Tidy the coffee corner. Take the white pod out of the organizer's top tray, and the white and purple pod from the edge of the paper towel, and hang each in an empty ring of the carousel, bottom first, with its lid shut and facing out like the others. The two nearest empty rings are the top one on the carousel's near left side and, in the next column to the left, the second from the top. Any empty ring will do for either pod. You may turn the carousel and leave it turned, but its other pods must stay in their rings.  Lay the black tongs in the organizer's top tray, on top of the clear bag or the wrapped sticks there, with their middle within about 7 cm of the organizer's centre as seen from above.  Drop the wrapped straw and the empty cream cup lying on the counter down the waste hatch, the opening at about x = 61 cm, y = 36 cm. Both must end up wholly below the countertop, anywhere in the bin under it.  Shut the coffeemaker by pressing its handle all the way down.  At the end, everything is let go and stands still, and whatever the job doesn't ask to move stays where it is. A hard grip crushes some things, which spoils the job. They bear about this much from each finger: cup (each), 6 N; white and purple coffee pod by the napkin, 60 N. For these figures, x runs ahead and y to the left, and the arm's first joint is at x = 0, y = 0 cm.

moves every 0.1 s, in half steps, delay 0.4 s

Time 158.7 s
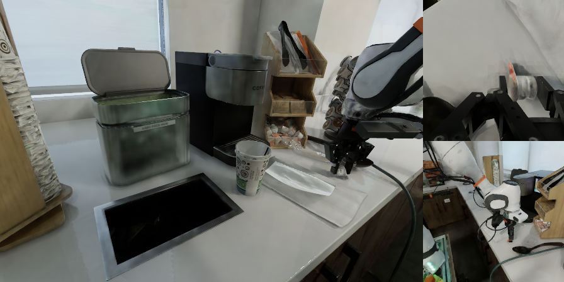C525 R604581384501600500400501494040e628440299

R496500501
R496498501
R496498501
hold
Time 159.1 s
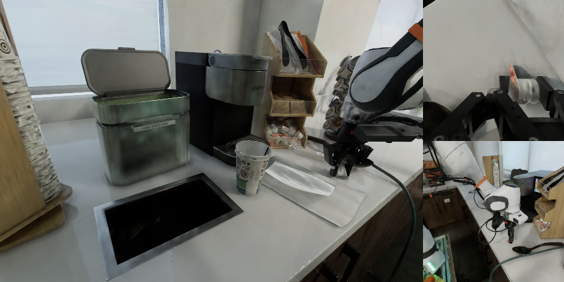C525 R604583384501600500400501494040e627440300

hold
hold
R498498502500502500486
R500498502500502500486
